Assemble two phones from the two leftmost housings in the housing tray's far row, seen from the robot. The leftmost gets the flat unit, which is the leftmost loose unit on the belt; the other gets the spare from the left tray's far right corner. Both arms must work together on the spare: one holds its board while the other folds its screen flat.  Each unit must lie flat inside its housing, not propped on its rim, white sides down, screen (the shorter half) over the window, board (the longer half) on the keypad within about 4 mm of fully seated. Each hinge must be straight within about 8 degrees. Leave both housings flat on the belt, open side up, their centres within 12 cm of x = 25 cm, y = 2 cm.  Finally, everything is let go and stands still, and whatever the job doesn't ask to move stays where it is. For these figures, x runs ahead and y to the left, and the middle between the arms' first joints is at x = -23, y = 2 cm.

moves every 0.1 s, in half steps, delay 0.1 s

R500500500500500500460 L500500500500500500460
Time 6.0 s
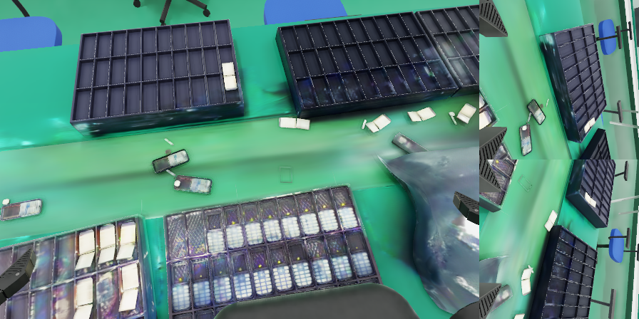C566 R615634300457560568586503552108e614644202 L397633268520557579597500476108e425638162

R500500500500500500460 L500500500500500500460
R500500500500500500460 L500500500500500500460
R500500500500500500464 L500500500500500500460
R500500500500500500480 L500500500500500500460
R500500500500500500489 L500500500500500500460
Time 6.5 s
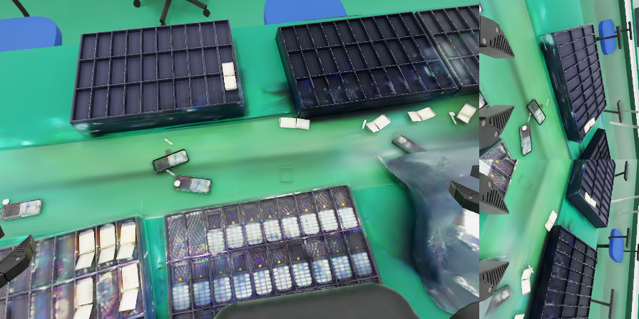C566 R615634300457560568586503552056e614644202 L397633268520557579597500476051e425638162

L500500500500500500464
L500500500500500500478
L500500500500500500489
hold
hold
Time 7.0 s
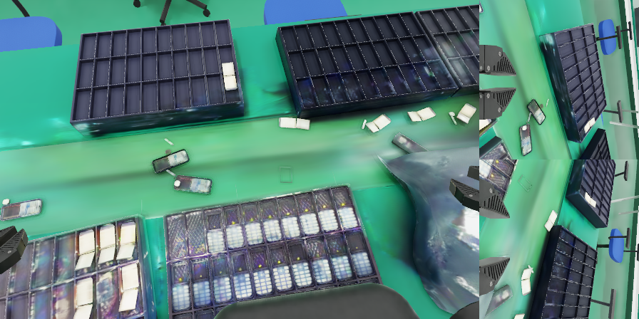C566 R615634300457560568586503552052e614644202 L397633268520557579597500476016e424638162

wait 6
Le496498499
L498500502495502505500e488490498
L495500503490506511500e472478498
L497500506487510516500e460466496
L497502508483514520500e452454497
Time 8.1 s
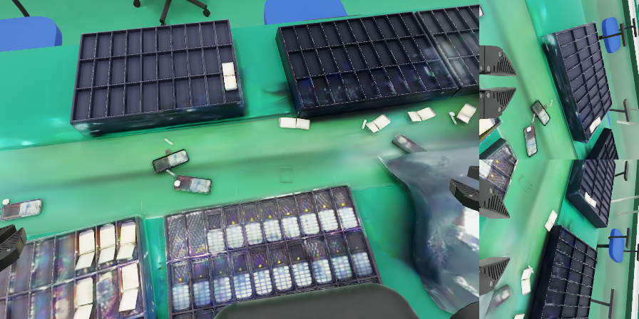C566 R615634300457560568586503552052e614644202 L397633269519563576596505472015e419633163

L496504512480518523500e441444503
L499504518478520527500e434434510
L505508523475524531500e428426520
L512510526473528532500e427418532
L520514531471532532500e427416544
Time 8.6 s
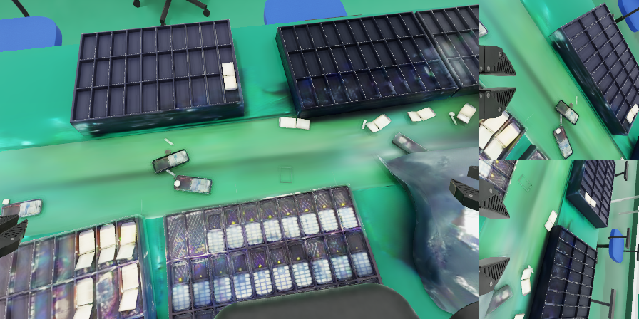C566 R615634300457560568586503552052e614644202 L397633274513580558585521452015e403617168

L527520536471536532500e428412560
L539526540471538532500e436416575
L550532542471542532500e442420590
L565540542473546530500e452428606
L575548539474548528500e465440616
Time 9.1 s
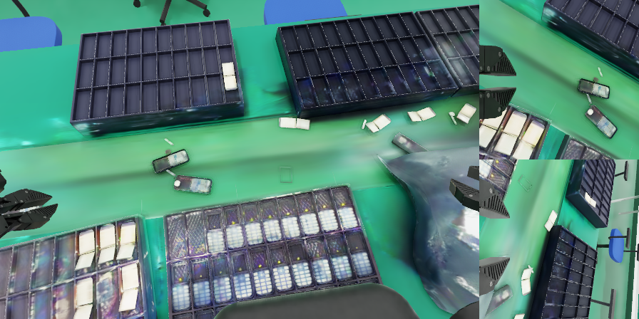C566 R615634300457560568586503552052e614644202 L407639285503594534555527421015e388598188

L588556535474550524500e475450628
L603564529474552522500e488464636
L610568520477552519500e502480638
L620572510478552515500e514494636
L624572498480552511500e527508629
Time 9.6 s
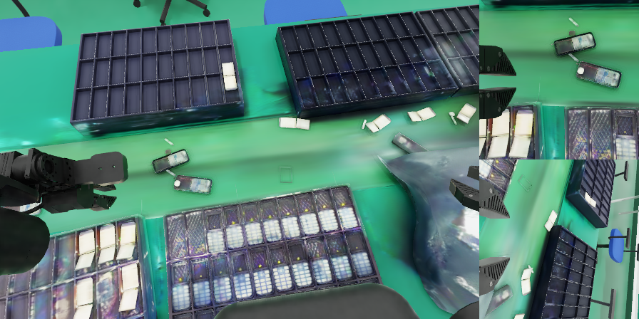C566 R615634300457560568586503552052e614644202 L434654293495599516508516402015e386589220

L627572487483550508500e537520621
L627568476483548504500e544530610
L624562468486544502500e550536600
L617554463488540500500e554540587
L607546457488536498500e554540573
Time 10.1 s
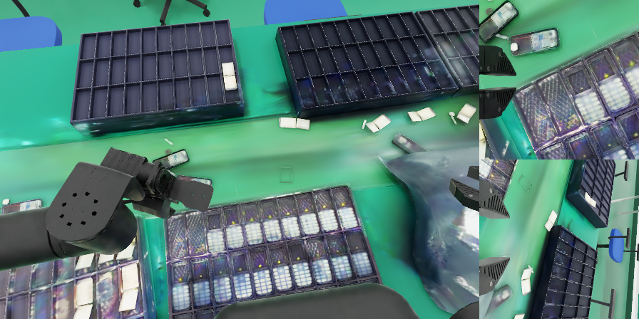C566 R615634300457560568586503552052e614644202 L465669288495600506467504406015e396595247

L598540454488532496500e550540558
L583532458493528495500e544536545
L566524463495522495500e537530534
L549516473494516497500e529522524
L529510482496510497500e518514515
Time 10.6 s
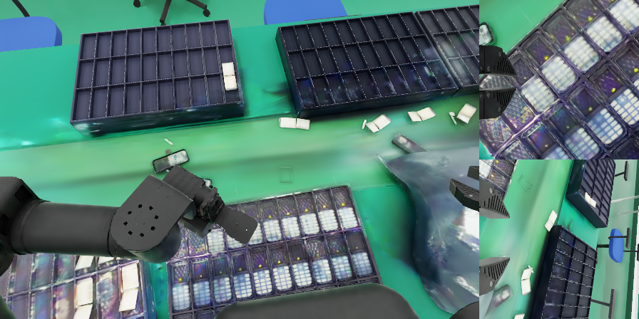C566 R615634300457560568586503552052e614644202 L485676279499600500446499416015e406603259

L511504494e507506505
hold
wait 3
L500528502e502512498
L493582503e501534490
L488600496498502502500e500540486
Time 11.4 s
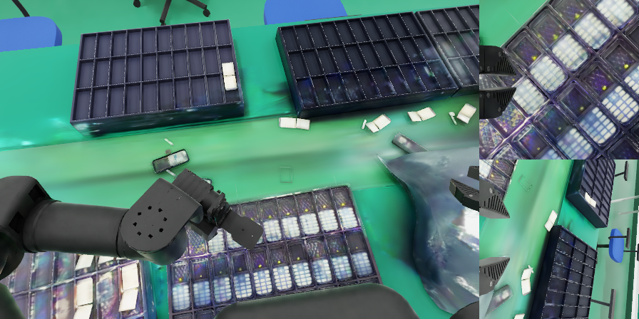C566 R615634300457560568586503552052e614644202 L487683279501600501445502417015e408605260

L488558488e501522492
L492516497
hold
hold
hold
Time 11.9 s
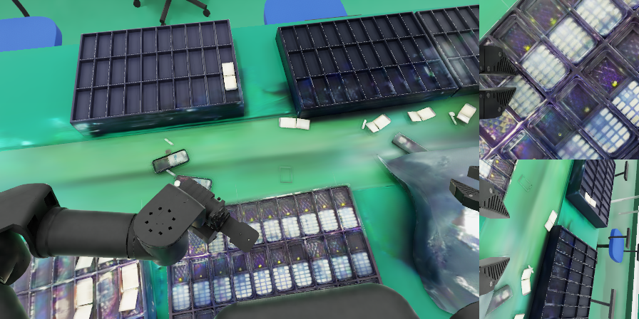C566 R615634300457560568586503552052e614644202 L485691278500600499444499417015e408609258

L498502502
L498504500
L498504500
L498506500
L500506500
L500506498
L500506498
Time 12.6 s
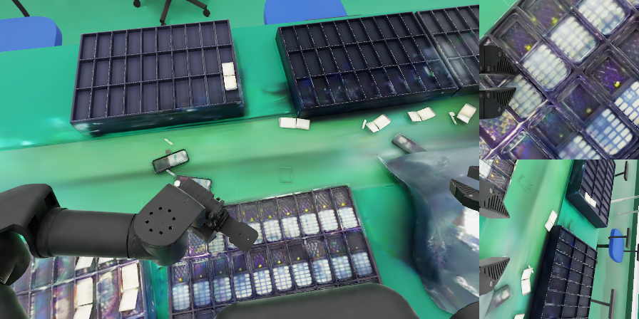C566 R615634300457560568586503552052e614644202 L485692278500600499444499417015e408610258

L500508498
L500508500
L500508498
L500500500
hold
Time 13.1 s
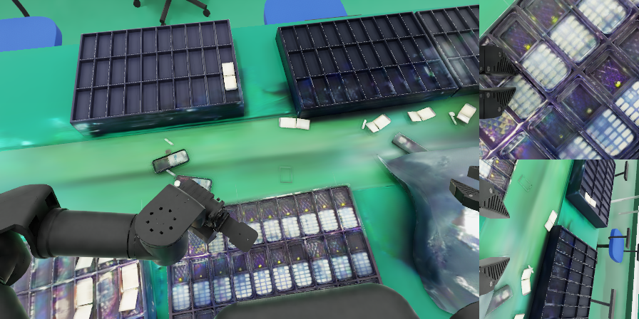C566 R615634300457560568586503552052e614644202 L485692278500600499444499417015e408610258

hold
hold
L500502500
L500504500
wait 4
L500502500500500500522
L500502500500500500522
L500504500500500500518
L498504500500500500515
L498504500500500500515
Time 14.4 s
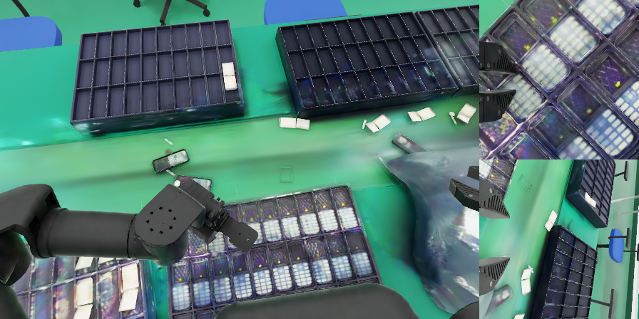C566 R615634300457560568586503552052e614644202 L485692278500600500444500417021e407610258

L500502500500500500515
L500504500498498500515
L500504500498496498515
L498502500500498498515
L498500500500504498515
L498500500498506502515
L498500500497500504514
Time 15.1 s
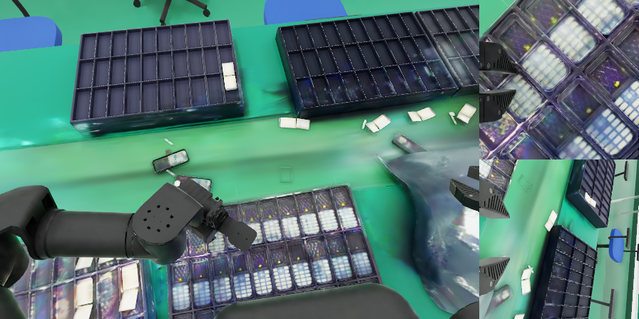C566 R615634300457560568586503552052e614644202 L485692278501600498443499418022e407610257

L500500500497496504514
L500500500500496500514
L498496502502500498514
L498494502502502498514
L500490500500502498514
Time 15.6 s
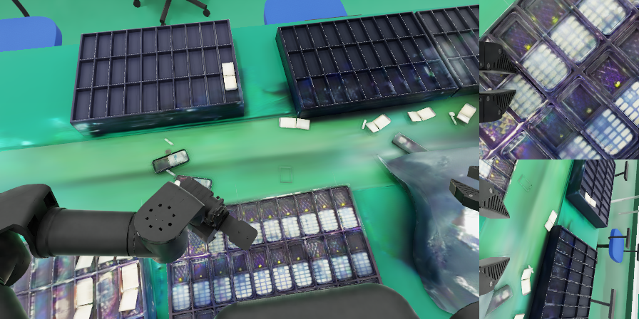C566 R615634300457560568586503552052e614644202 L485692278501600498444499417022e407610258

L502488502500502498514
L502484502500502500514
L502480502498500500514
L503462507500500500514
L504446517500500498514
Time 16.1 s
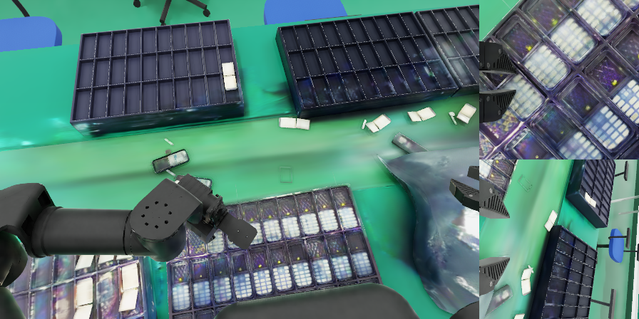C566 R615634300457560568586503552052e614644202 L485688278501600497443498418022e407608258

L506442527500502498514
L506446539502500498514
L509454546502500498514
L509458550502500500514
L508464554502500500514
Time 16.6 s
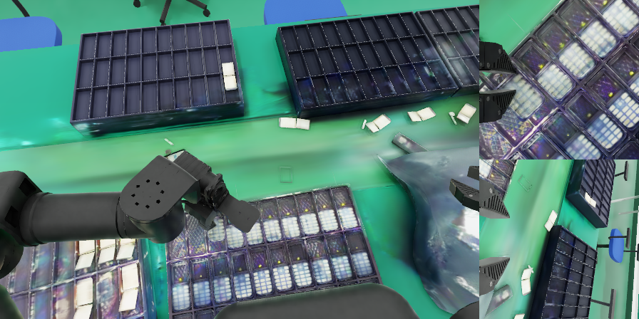C566 R615634300457560568586503552052e614644202 L486676287502600496443498418022e408603260

L510468556500500498514
L505480535500500500514
L502490516502500500514e503486507
L502496500500502500514
L500498500500502500514
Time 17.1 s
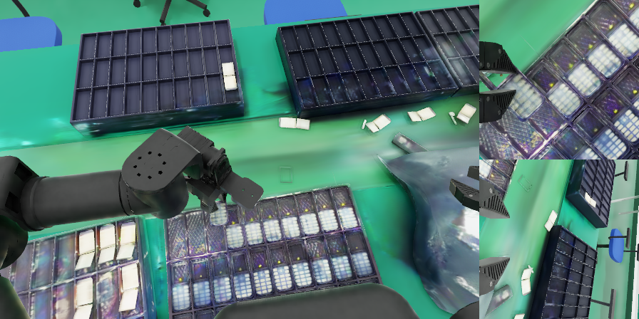C566 R615634300457560568586503552052e614644202 L487672294502600496443498418022e410600263

L500498500500500500514
L500498500500500500514
L502498500500500500514
L503504509502498500514e504502503
L509522534502492500514e517510511
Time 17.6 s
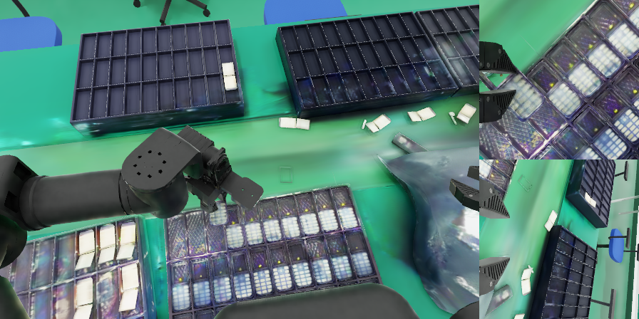C566 R615634300457560568586503552052e614644202 L487672294502600497443498418022e412601264

L513546563500484500514e531522521
L514566581500478500514e545534527
L511578589500474502514e553538526
L507584586500474502514e557540525
L503580573501476504514e554538520
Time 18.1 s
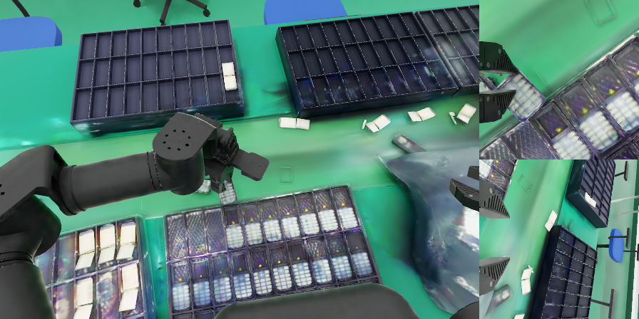C566 R615634300457560568586503552052e614644202 L491687315502600499459500409022e421607269

L498566554501480504514e544532515
L499544532499486504514e529522508
L496520512500494502514e512510502
L500506500500498500514
L500502498500500500514
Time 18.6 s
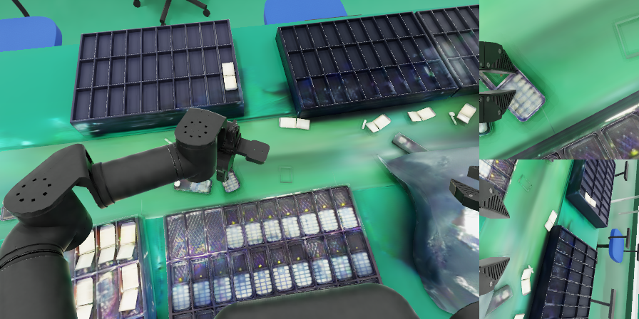C566 R615634300457560568586503552052e614644202 L491696322500600500468500405022e428612272

L498504500500500500514
L498502500500500500514
L498502500500500500514
L498502500500500500514
L498502500500500500514
L500502500500500500514
L500504500500500500514
L500506500500500500514
L500506500500500500514
L500504500500500500514
L502504500500500500514
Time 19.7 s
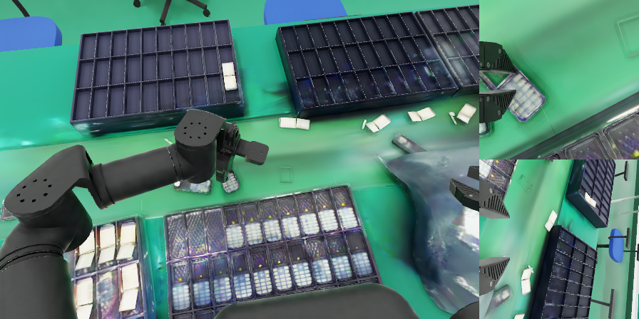C566 R615634300457560568586503552052e614644202 L491697322500600500469500405022e428612272

L502506500500500500514
L502506498500500500514
L502506498500500500514
L502506498500500500514
L502506498500500500514
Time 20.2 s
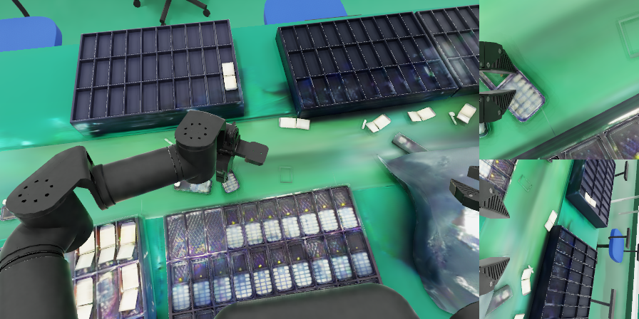C566 R615634300457560568586503552052e614644202 L491698322500600500469500405022e428613272

L502506498500502500514
L500500500500500500514
L500500500500500500514
L500500500500500500514
L500500500500500500514
L500502500500500500514
L500504500500500500514
L500504500500500500492
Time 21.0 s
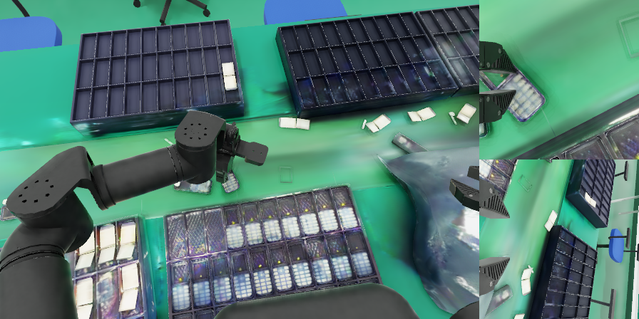C566 R615634300457560568586503552052e614644202 L491698322500600500469500405022e428613271

L500504500500500500492
L500504500500500500493
hold
hold
hold
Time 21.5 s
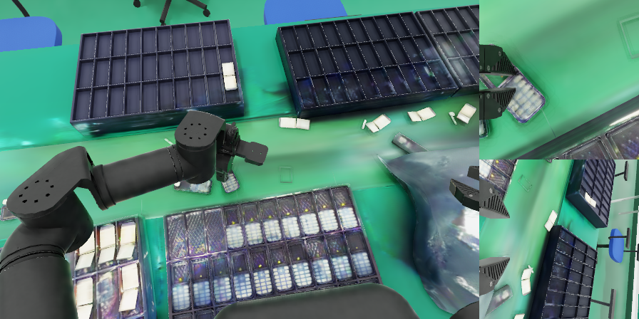C566 R615634300457560568586503552052e614644202 L491699322500600500469500405016e428612272

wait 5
L500498498
L500494498
L500482498
L500470498
L503442492
L505420482
L511416467
L511424455
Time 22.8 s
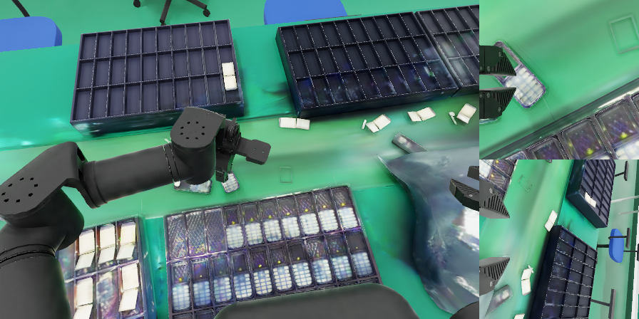C566 R615634300457560568586503552052e614644202 L491686317499600499469499405015e425608272

L509454469
L505480493
L500494502
L499494504
L499494504
L499494504
L500496502
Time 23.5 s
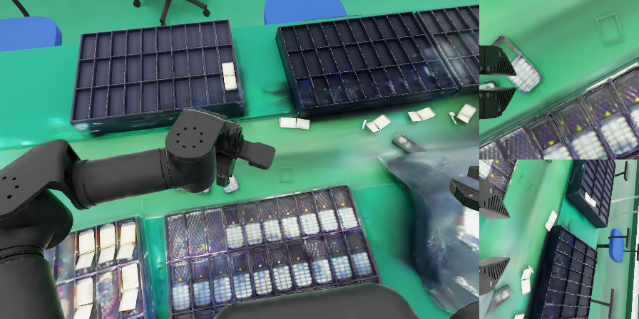C566 R615634300457560568586503552052e614644202 L492681313500600500469500405015e423605271

hold
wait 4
L505508482500504502500e498502498
L513528439502516502500e495512493
L523548386502530502500e488522486
L527556346498538502500e486528484
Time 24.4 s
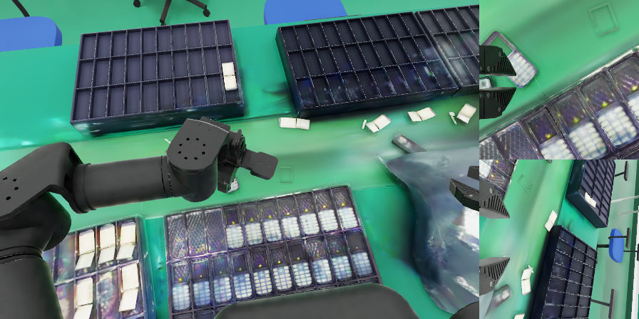C566 R615634300457560568586503552052e614644202 L494684303499600502459501409015e422606270

L525544346494536499500e490526484
L516526389494524497500e492518489
L507512453498510498500e497508495
L501504490
hold
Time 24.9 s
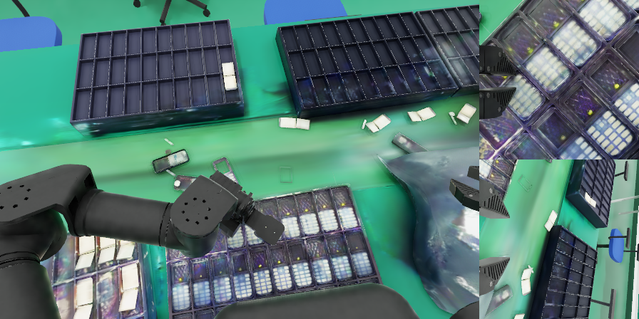C566 R615634300457560568586503552052e614644202 L498690281500600500444500417015e420610268

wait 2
L500504500
L500504500
L500506500
L500506500
L500506498
L500506498
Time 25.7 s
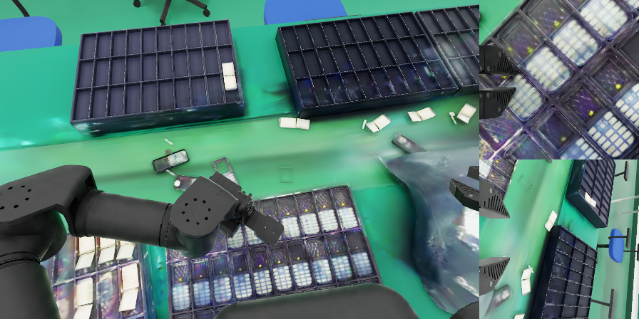C566 R615634300457560568586503552052e614644202 L498691281500600500444500417015e420610268

L500508500
L500508500
L500506500
L500500500
hold
hold
hold
L500502500
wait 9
L500504500500500500522
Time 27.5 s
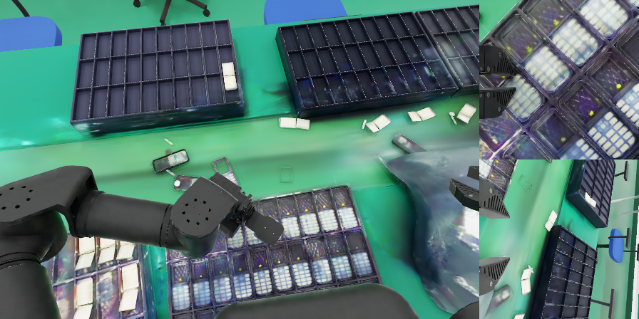C566 R615634300457560568586503552052e614644202 L498692281500600500444500417015e420611268

L500504500500500500522
L500502502500500500518
L500504500500500500515
L500504500500500500515
L500504500500500500515
L498502500498504500515
L498502500498504500515
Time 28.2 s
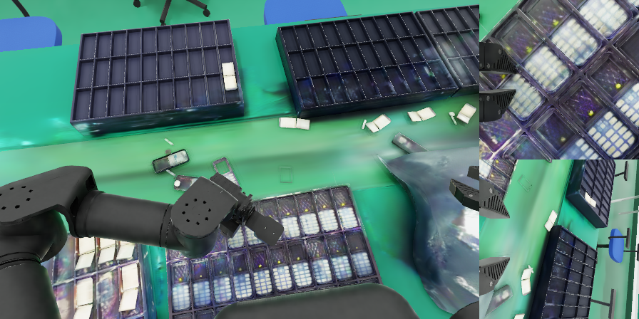C566 R615634300457560568586503552052e614644202 L498692281500600500443500418021e420610268

L496498499498500502515
L496496499499500504515
L498496500499500504515
L500496500498502500515
L500498500498502498515
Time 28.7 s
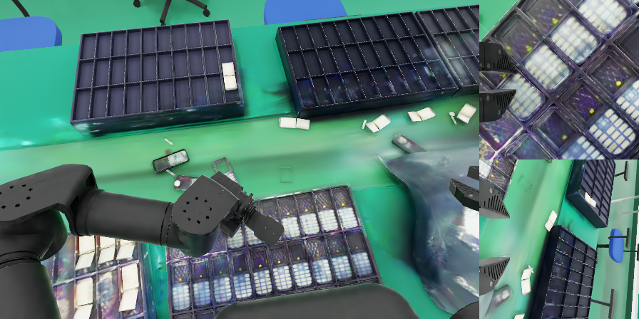C566 R615634300457560568586503552052e614644202 L498691281499600499442498419021e420610268

L500498502500500500515
L502496500500500500515
L502492500498500500515
L502490500498502500515
L502488502500502500515
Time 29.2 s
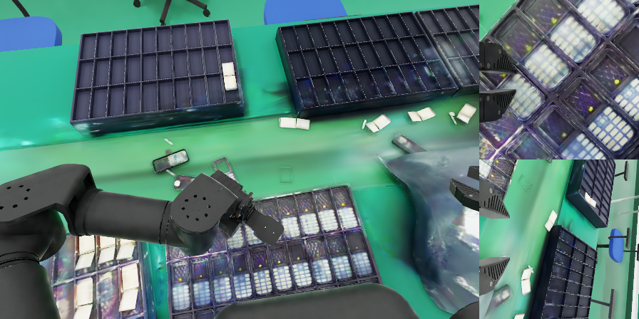C566 R615634300457560568586503552052e614644202 L498690281499600498442498419021e420609268

L502484502500500498515
L502480500500500498515
L503460509500500500515
L506442515500502500515
L511434532502502498515
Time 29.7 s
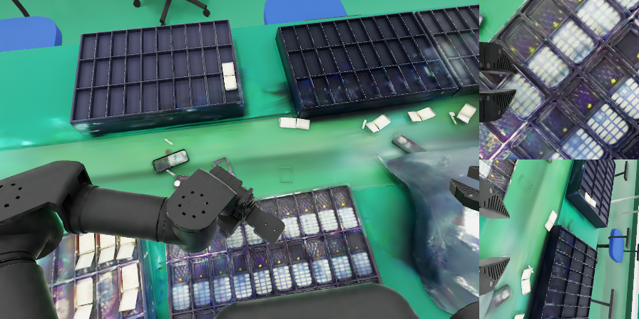C566 R615634300457560568586503552052e614644202 L498683282499600497442497419021e420606269

L513438538502502498515
L513444546502500498515
L513448550500500498515
L509470534500500500515
L504488515502500500515
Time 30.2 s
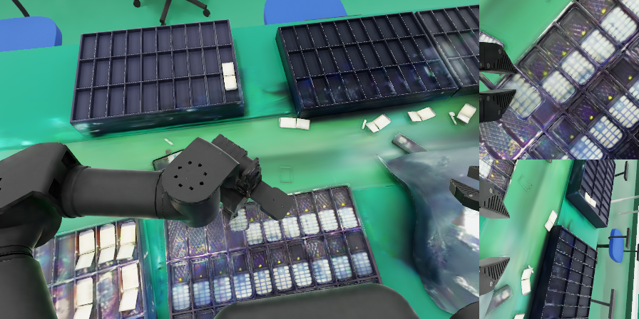C566 R615634300457560568586503552052e614644202 L500671292500600497442498419021e421601271

L502498500500500500515
L500498500500500500515
L502498500500500500515
L503500507500500500515e502502500
L508510526500496498515e512508504
L517524549502490498515e521516509
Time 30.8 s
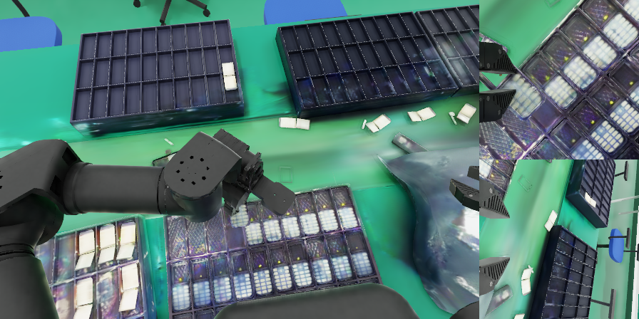C566 R615634300457560568586503552052e614644202 L501672294500600497442498418021e424601272

L520540568502486498515e534524513
L522550580500484498515e542532514
L518558586500482500515e547536513
L514562583500480500515e549538511
L509566576500480500515e549536507
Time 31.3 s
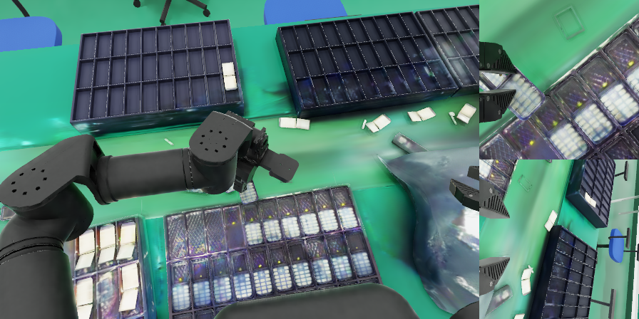C566 R615634300457560568586503552052e614644202 L506684314501600499454500411021e433607275

L502564567500482502515e546534505
L498556552500486502515e540530502
L498544538500488502515e530522500
L499528522500492502515e520514501
L501512508500498500515e508506499
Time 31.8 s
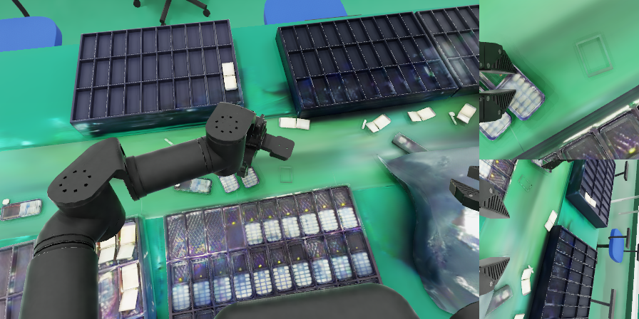C566 R615634300457560568586503552052e614644202 L506696326499600499465499406021e441613276

L502504500500500498515
L502500498500500498515
L500502498500500500515
L500502500500500500515
L500502500500500500515
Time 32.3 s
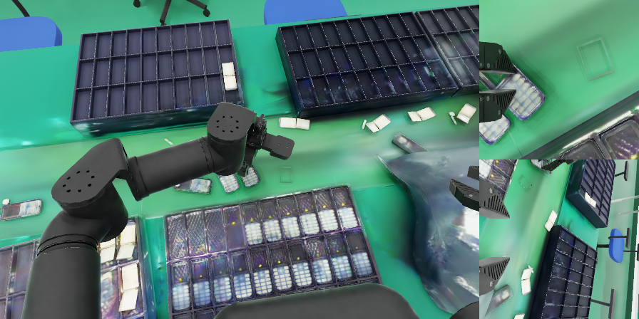C566 R615634300457560568586503552052e614644202 L506696326500600500465500406021e442614276

L500502498500500500515
L500502498500500500515
L500504500500500500515
L500504500500500500515
L500506500500500500515
L500506500500500500515
L500506500500500500515
L500506500500500500515
L500506500500500500515
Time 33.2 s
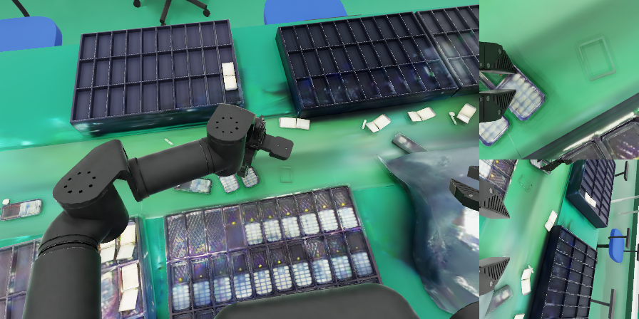C566 R615634300457560568586503552052e614644202 L506698326500600500465500406021e442615276

L502506498500500500515
L502504498500500500515
L502506498500500500515
L502506498500500500515
L500500500500500500515
L500500500500500500515
L500500500500500500515
L500500500500500500515
L500502500500500500515
L500504500500500500515
L500504500500500500493
L500504500500500500493
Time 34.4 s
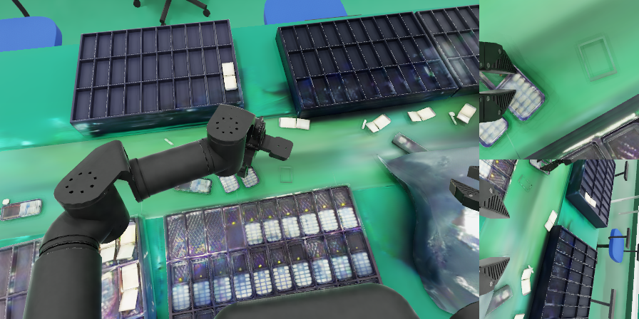C566 R615634300457560568586503552052e614644202 L506698326500600500466500406021e442615276

L500504500500500500494
hold
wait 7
L500498498
L500494498
L500482498
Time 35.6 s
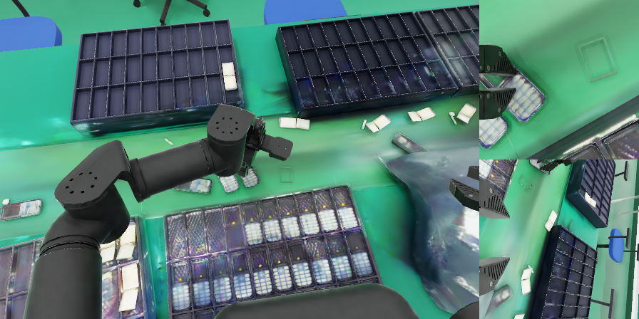C566 R615634300457560568586503552052e614644202 L506698327500600500466500406016e442615276

L500470500
L492442501502500500526
L486422496502500500526
L478416487502500498521
L471420479502500498508
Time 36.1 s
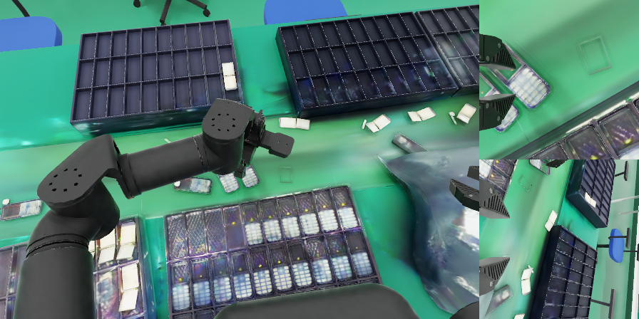C566 R615634300457560568586503552052e614644202 L503686323500600499465499406039e437610276

L463426474
L462428470
L476456482
L494480497
L502494502
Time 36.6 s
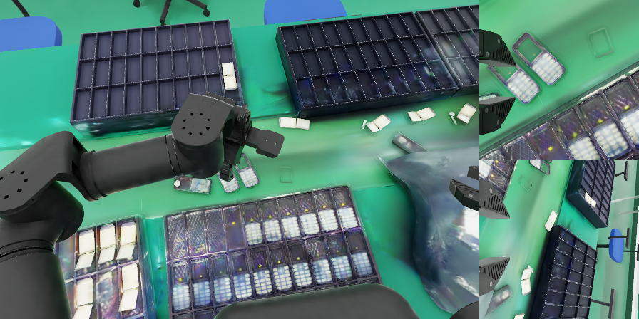C566 R615634300457560568586503552052e614644202 L496675318500600499465499406041e427604274

L501494504
L502494502
L502494502
L500496502
hold
hold
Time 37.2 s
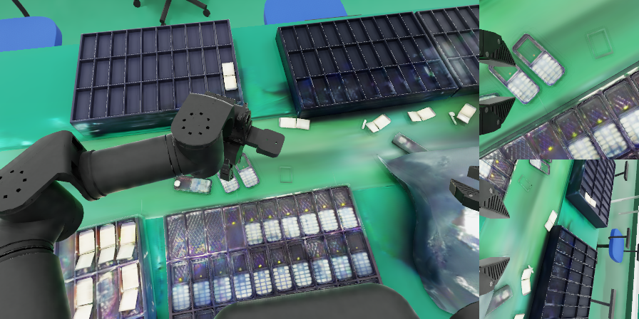C566 R615634300457560568586503552052e614644202 L496674318500600500465500406041e426603273

hold
L496500501e496500497
L481500507504504503500e487496494
L459498514509508505500e472490488
L437498519513512508500e457486479
L420496518513516510500e444482471
L405494514514518512500e435478462
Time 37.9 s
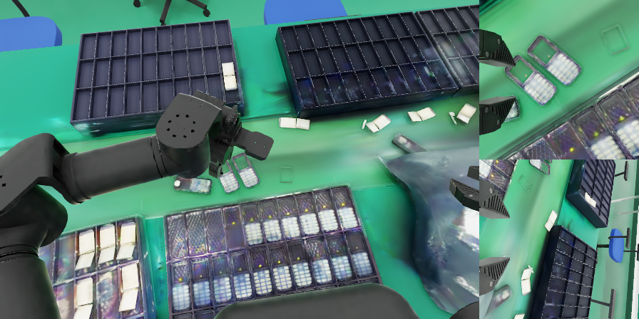C566 R615634300457560568586503552052e614644202 L485673321496600507457505410041e419601269

L393492510516520513500e428474451
L387492499516524515500e424474440
L382490489514526516500e423474430
L382492474512528516500e425474418
L383492460510530516500e427474406
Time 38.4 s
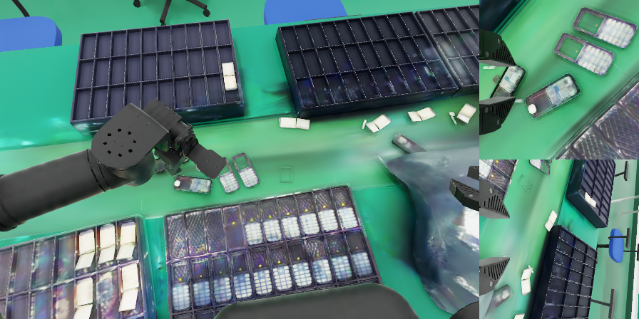C566 R615634300457560568586503552052e614644202 L457671321486596523437510423041e401595253

L389494443508532515500e432478397
L399496430504530515500e442484390
L411502416502530512500e451490383
L425504408501530510500e462496377
L440508398499530508500e472502377
